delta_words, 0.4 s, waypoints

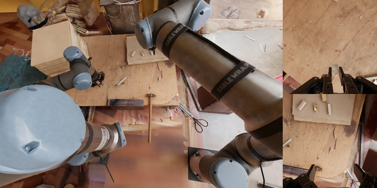R 77 515 454, 0 100 0, 98 0 19, 87. L -335 703 363, 0 100 0, 76 0 64, 20. Camera 767, -6 93 37, 100 7 0

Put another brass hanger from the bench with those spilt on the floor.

R right 0 open 1 L left 110 near 130 tipaway 0 close 20
